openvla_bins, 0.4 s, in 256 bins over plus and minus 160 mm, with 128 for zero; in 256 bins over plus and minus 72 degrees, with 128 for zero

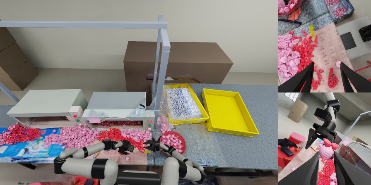R 37 431 1029, -98 -3 -20, 0 -99 16, 27. L -77 486 1058, 55 62 56, -37 78 -51, 51. Camera 1255, -1 -70 -72

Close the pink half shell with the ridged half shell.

127 127 127 128 128 128 66 98 176 167 142 111 181 148
